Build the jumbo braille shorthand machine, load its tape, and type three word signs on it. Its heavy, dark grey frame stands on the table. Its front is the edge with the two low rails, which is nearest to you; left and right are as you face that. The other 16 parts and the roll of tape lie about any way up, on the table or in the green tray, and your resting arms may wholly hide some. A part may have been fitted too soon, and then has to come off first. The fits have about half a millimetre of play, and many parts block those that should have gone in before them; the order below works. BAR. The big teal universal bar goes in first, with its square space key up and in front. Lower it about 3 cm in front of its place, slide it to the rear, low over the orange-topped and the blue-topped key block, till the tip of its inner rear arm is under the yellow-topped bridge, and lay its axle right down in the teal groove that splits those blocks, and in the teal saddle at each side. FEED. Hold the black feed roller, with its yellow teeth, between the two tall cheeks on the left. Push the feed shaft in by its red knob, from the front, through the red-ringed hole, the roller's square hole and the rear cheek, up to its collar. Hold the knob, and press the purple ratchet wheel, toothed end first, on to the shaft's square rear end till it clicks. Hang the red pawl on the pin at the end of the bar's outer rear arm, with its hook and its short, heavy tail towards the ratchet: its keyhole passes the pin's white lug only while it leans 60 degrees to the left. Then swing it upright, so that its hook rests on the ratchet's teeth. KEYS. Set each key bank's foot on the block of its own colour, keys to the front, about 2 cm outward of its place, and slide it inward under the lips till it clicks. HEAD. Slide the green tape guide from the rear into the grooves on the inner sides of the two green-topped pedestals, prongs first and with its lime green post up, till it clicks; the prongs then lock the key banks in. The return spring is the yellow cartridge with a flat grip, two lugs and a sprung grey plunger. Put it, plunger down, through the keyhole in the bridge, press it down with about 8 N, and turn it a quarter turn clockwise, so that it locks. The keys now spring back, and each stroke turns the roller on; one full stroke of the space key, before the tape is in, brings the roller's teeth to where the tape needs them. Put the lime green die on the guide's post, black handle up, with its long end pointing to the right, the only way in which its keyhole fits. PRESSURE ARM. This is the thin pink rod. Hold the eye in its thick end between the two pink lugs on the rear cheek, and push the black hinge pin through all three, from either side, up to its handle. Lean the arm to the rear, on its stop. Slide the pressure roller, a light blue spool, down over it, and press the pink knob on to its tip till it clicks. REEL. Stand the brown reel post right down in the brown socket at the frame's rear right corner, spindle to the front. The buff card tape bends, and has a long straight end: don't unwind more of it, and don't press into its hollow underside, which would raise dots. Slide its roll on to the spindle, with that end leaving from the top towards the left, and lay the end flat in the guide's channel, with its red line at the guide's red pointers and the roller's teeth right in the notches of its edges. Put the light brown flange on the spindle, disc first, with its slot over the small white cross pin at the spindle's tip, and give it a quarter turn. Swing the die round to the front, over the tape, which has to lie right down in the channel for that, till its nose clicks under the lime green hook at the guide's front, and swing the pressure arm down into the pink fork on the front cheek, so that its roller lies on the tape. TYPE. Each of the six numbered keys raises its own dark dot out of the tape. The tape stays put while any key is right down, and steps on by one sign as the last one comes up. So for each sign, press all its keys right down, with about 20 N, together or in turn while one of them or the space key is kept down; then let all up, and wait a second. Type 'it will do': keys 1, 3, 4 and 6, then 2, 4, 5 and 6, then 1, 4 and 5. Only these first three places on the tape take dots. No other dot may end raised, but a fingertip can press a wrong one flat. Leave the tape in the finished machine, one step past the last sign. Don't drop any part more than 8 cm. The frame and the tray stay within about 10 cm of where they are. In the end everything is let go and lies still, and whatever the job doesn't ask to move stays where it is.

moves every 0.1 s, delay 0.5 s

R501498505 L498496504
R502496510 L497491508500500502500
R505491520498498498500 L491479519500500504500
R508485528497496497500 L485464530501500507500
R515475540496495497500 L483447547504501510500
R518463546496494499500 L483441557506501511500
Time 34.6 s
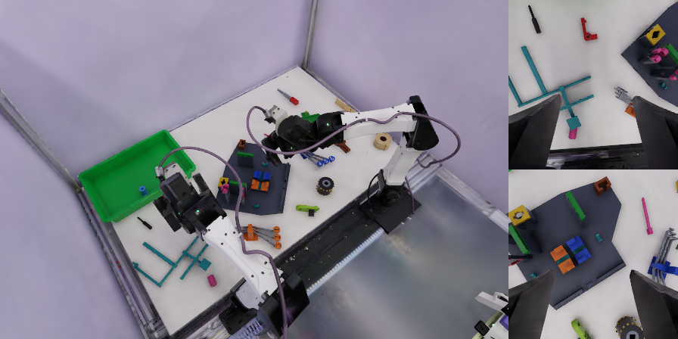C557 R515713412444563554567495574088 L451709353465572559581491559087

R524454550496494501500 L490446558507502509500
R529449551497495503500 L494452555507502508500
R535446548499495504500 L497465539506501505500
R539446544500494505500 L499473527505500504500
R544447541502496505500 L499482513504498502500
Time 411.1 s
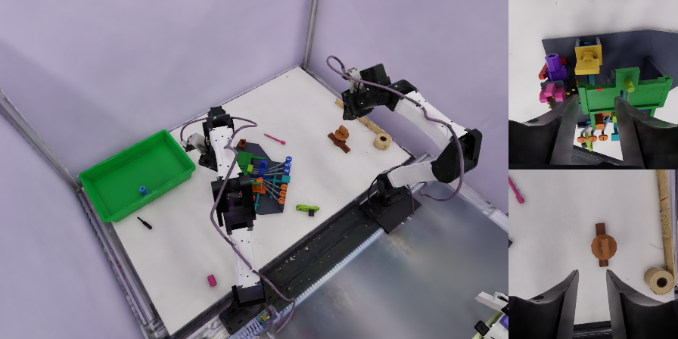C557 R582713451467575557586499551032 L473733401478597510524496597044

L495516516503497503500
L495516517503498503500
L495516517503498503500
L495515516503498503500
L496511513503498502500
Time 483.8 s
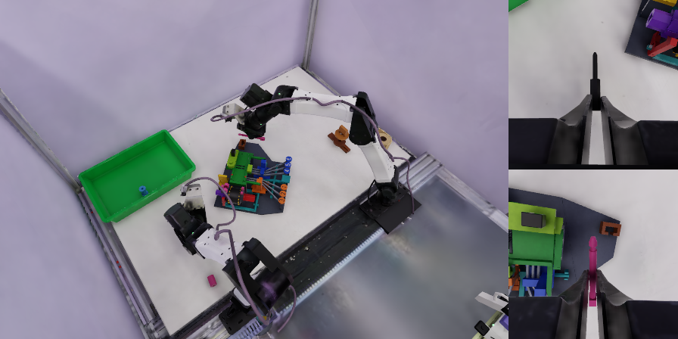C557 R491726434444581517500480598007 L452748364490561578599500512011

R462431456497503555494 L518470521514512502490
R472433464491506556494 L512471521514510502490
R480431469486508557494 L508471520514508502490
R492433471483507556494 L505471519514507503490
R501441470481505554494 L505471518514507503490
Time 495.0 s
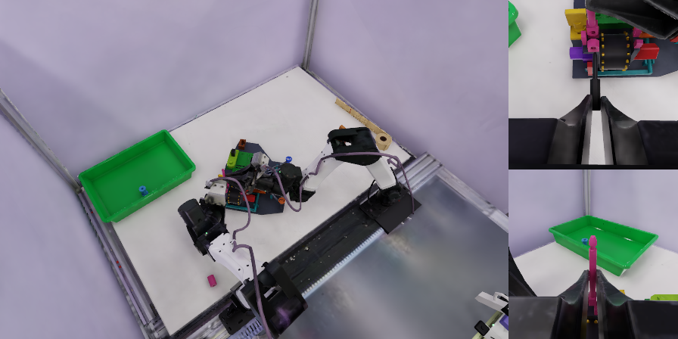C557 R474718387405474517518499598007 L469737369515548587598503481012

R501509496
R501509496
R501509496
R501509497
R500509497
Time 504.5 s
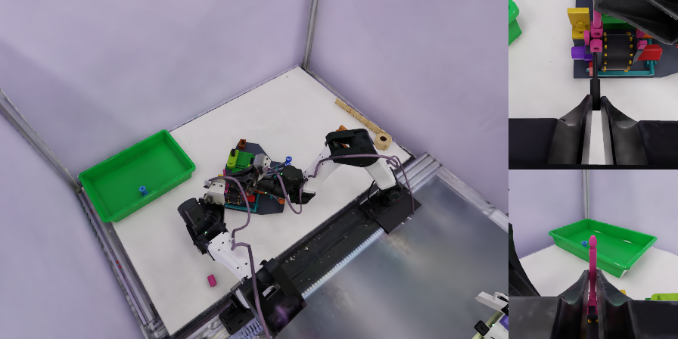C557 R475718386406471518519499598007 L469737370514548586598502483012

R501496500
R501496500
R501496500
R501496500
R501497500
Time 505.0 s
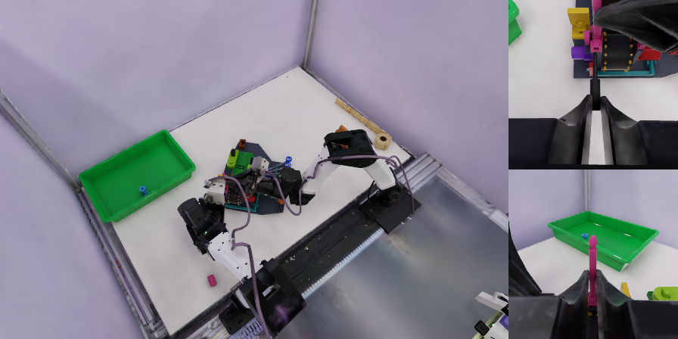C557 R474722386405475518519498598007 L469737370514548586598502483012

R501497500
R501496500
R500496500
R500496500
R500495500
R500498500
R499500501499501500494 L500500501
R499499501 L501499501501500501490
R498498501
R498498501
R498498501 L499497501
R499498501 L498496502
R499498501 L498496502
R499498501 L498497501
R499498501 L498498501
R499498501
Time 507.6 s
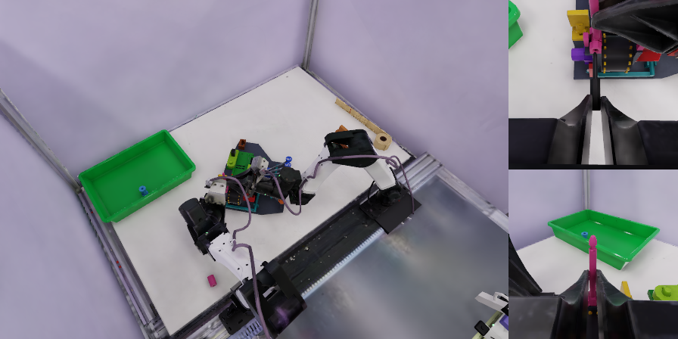C557 R474722386404477518519499598007 L469737370514548587598503483012

L501500501
hold
L501501502500501500490
L501501502
L500500503501501501490
L500501503
L500501502
L500502502
L499502502
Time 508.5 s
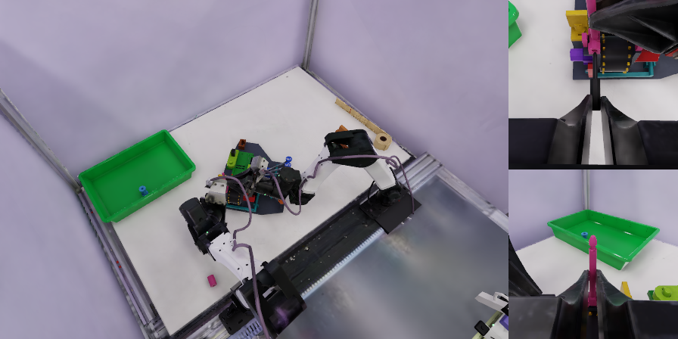C557 R474722386405477518519499598007 L470737370514548587598503482012

L499502502
L499502502
L499503501
L500502501
L502502500500501500490
L502501499
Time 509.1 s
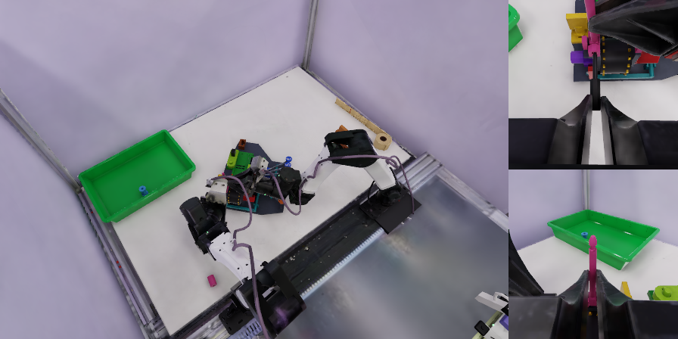C557 R474722386405477518519499598007 L470737371514547587598504482012

L501500499501501499490
L500499499
L499499499501500500490
hold
L501500501
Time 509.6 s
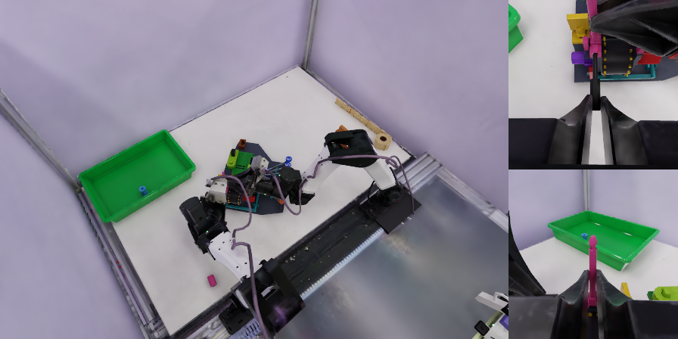C557 R474722386405476518519499598007 L469737372514547587598504482012

L502500501
L503501500500502500490
L501501500
L501501501
L502501502501502500490
L502500503
L502500503
L502500502
L501500502
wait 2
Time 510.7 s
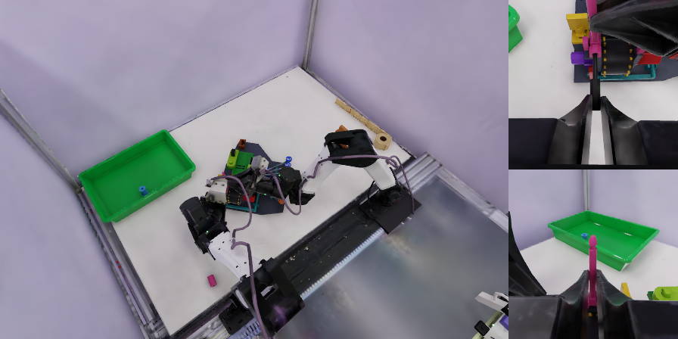C557 R474722386405476518519499598007 L469737372514547587598504481012

hold
hold
hold
L501499501
L501499503499499499490
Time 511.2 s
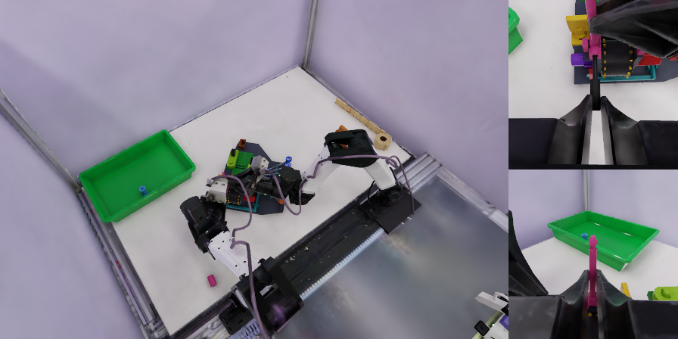C557 R474722386405476518519499598007 L470737372515547587598504481012

L501499505
L502499506498498499490
L502498507498497498490
L502498508498497498490
L502498509498498498490
L502498510
L502497511
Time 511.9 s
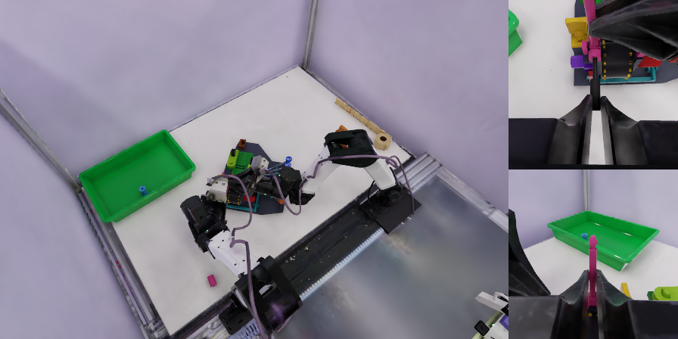C557 R474722386405476518519499598007 L470738373515546587598505480012

L502496511499499498490
L502495511
L503495512500500499490
L502495510
L502495508
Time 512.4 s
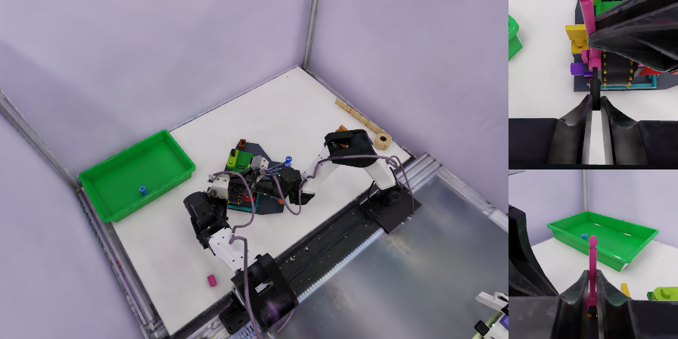C557 R474722386405476519519499598007 L471737376515546587598505481012

L501495506
L501495506
L501495506
L501495505
L501495505
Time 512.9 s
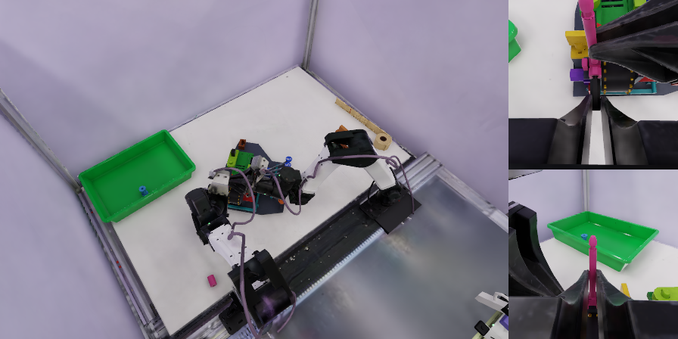C557 R474722386405476519519499598007 L471737379515547587598504482011

L501495504
L501495504
L500496502
L500496502
L500496502
L500496502
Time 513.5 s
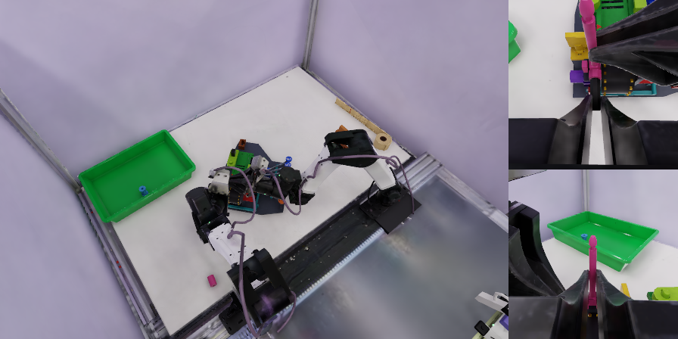C557 R474722386405476519519499598007 L471737379515547587598503482011

L500496502
L500496502
L500496502
L500496502
L500496502
L500496502
R499501501500500498494 L499498501501500500517
R498501503499500496494 L498500499500500500517
R496501504499500493494 L498500499500500500516
R495501504498500490494 L496507494497498499500
R494501504498500488494 L496514491495497499500
R494502504497501487494 L496515490495496499500
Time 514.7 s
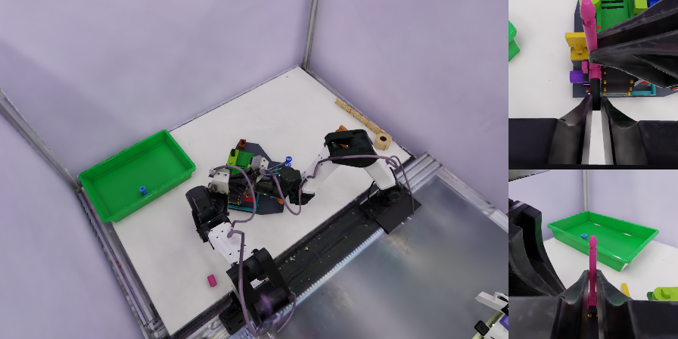C557 R474722386405476519519499598007 L471737380515548587598503482012

R494502504497501487494 L495515490495496499500
R494502504497501487494 L495515490494496499500
R494502504497501489494 L496515490494496498500
R495502504497501490494 L498515490494497498500
R497501504497501493494 L498514491495497499500
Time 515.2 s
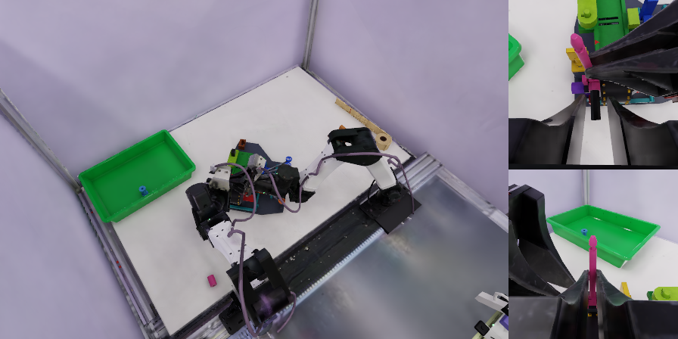C557 R473722386403482518519498598007 L472733382517543588598505479027

R498501504498501495494 L498513492495497499500
R499501504498501496494 L498509494497498499500
R499501504499501497494 L498503497
R499500504499501497494
R499500504
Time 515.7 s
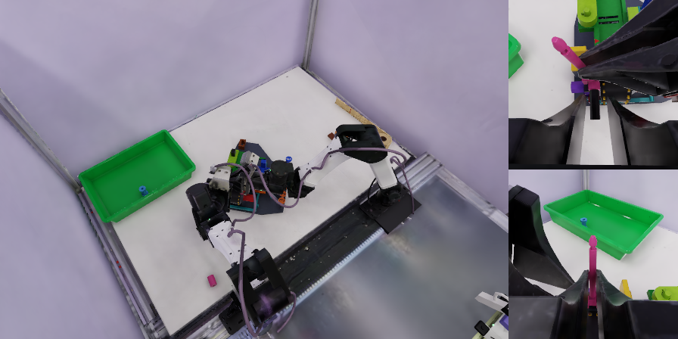C557 R471722386402494519519497598007 L472734382517544588598504479027

R500501503
R500500503
hold
hold
hold
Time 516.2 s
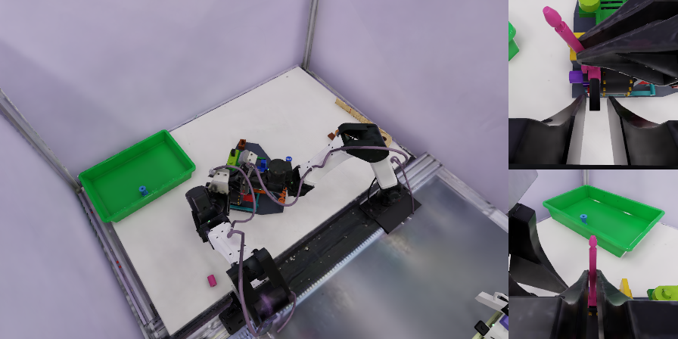C557 R471722387402497519519498598007 L471737380515548587598502482027

hold
hold
hold
R500500498500499500517 L500499501
R500500496500499500517 L500500500500500500500
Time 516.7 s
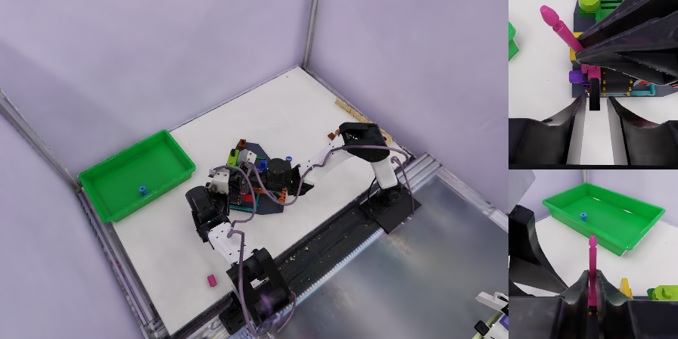C557 R471722387402499519519498598007 L471737379515548587598502482027

R504501496500499500516 L500495499
R507498496 L500491498
R516496495 L500481495
R525496494 L499471493
R528495491 L496467495
R526490489500499504500 L493468499501499501500
R524480488499497504500 L482478504497493499500
R525473489499495504500 L472487508493487497500
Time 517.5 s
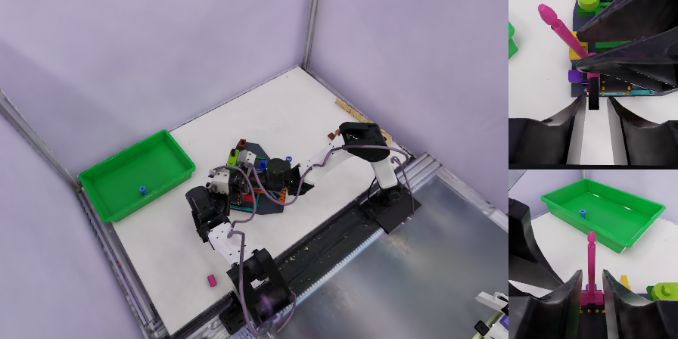C557 R471723387402501519519498598023 L472737379515548586598502482027

R527463492499494504500 L448490514489476496500
R529460493499493504500 L429494517486466495500
R524472492499494502500 L416497518486461494507
R519487492499494500500 L411498518487460495507
R510504493499496498500 L410501515488460496508
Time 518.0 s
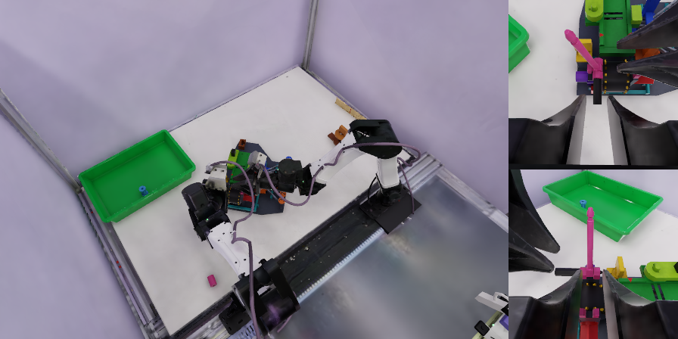C557 R481723386402503518518497598023 L469729378512548587599502485027

R505515493500496496500 L409504513489460497500
R502516494500497496500 L413510510491462497506
R501512494500497498500 L415515508493464498505
R501510494 L427520505494470498507
R501508495 L437523503495474499505
